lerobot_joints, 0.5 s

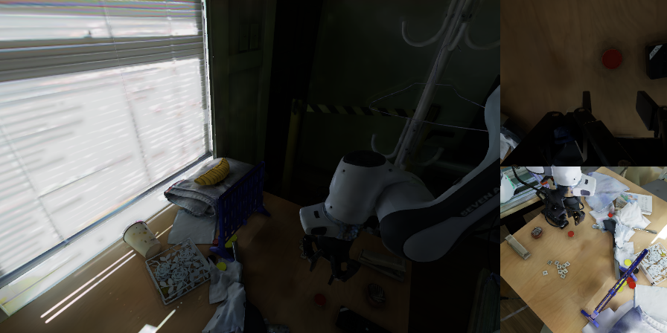R joints -34 7 57 -145 -10 151 -60, 423 196 139, 2 3 -100, -100 -4 -2, 50. Camera 302 610 697, 58 -61 -53, -71 -70 4
{"j1.pos": -34.1, "j2.pos": 6.9, "j3.pos": 57.1, "j4.pos": -145.3, "j5.pos": -10.4, "j6.pos": 151.4, "j7.pos": -60.1, "grip.pos": 57}

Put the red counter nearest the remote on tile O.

{"j1.pos": -36.0, "j2.pos": 4.1, "j3.pos": 58.8, "j4.pos": -147.0, "j5.pos": -7.2, "j6.pos": 149.7, "j7.pos": -62.9, "grip.pos": 56}
